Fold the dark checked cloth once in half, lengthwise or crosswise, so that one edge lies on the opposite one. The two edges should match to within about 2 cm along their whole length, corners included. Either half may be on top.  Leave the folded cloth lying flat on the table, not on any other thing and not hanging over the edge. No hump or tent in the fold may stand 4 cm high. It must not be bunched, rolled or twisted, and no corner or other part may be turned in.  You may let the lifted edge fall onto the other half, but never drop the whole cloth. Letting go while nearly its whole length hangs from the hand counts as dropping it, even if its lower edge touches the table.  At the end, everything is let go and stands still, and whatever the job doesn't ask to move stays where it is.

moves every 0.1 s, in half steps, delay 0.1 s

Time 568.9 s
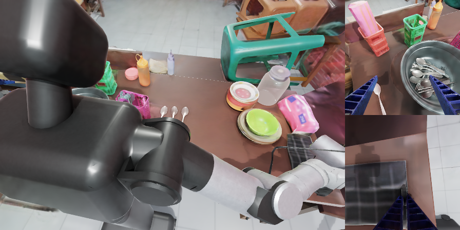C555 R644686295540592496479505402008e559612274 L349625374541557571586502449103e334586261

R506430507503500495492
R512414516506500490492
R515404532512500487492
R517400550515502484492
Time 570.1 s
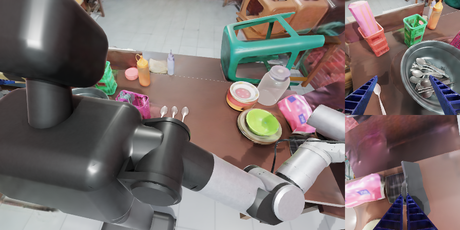C555 R651657327562577517478538410008e559612277 L349625374541557571586502449103e334586261

R515518568514500487492
R512530567514500489492
R509542561512502491492
R509548553510502492492
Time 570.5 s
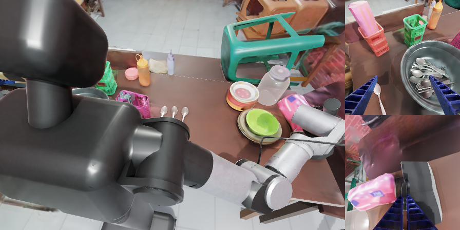C555 R654663340568570523480548414008e557617283 L349625374541557571586502449103e334586261

R511542549510502492492
R508542537507502494492
R507520521
R505516515
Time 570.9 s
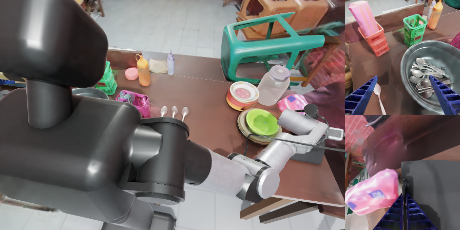C555 R655671348571566526481552417008e555621289 L349625374541557571586502449103e334586261

R507518515503500497492
R505522515
R506518509
R504510509
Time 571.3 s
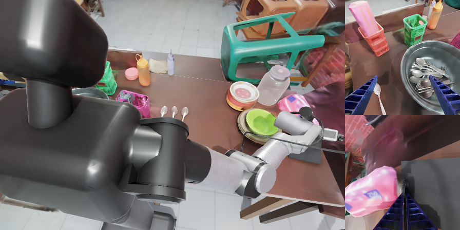C555 R656676350571565527482554418008e554622291 L349625374541557571586502449103e334586261

R504508507
R506506507
R505508505
R503510505
